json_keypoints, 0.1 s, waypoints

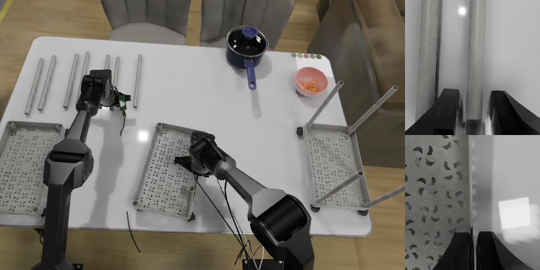R 340 -44 59, 12 -2 -99, -14 -99 0, 2. L 600 285 16, 39 4 -92, 8 -100 -1, 22. Camera -3 -2 919, 48 -4 -88, 5 -100 8
{"right": {"points": [326.5, -42.6, 178.4, 342.1, -33.4, 59.2, 338.8, -55.6, 59.2]}, "left": {"points": [552.6, 280.1, 125.9, 601.2, 263.8, 15.4, 598.0, 305.6, 15.8]}}

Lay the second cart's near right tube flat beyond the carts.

{"right": {"points": [325.5, -44.7, 173.7, 338.4, -38.8, 54.1, 335.4, -58.5, 54.5]}, "left": {"points": [542.6, 277.8, 146.4, 591.3, 261.3, 36.1, 588.3, 302.5, 36.3]}}
